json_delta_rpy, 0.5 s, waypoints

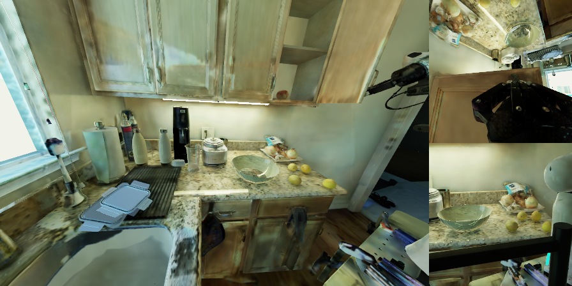R 373 -201 533, 67 45 -59, -56 83 0, 0. Camera 93 692 473, 86 -40 -33, -41 -91 5

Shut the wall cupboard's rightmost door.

{"arm": {"position": {"x": 54.5, "y": 57.6, "z": -0.8}, "rotation": {"roll": 0.1, "pitch": -0.3, "yaw": -11.1}}}
